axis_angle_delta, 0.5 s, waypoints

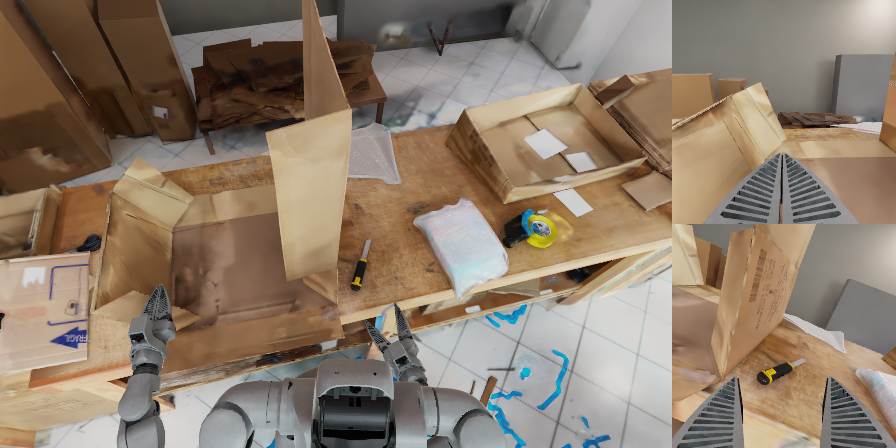R 317 -113 142, 91 32 -28, 40 -85 34, 95. L 324 545 270, 96 20 -21, 20 -98 0, 0. Camera -106 42 1309, 55 0 -84, 3 -100 2

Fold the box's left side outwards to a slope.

right position: 0.1 -3.0 0.2; rotation: -0.94 -0.20 0.29 4.6; gripper: 9.6
left position: -0.5 1.8 0.3; rotation: -0.55 0.61 0.57 0.4
